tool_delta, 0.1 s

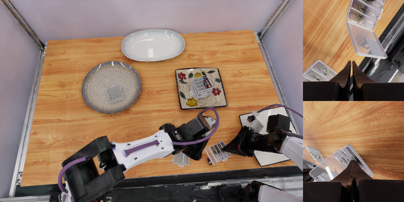R 306 778 139, -53 80 26, 73 59 -34, 0. L 187 751 105, 63 78 -3, 62 -52 -59, 0. Camera 795, 0 91 40, 100 0 0

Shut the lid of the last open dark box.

R504505507500502499500 L500500500500500500500
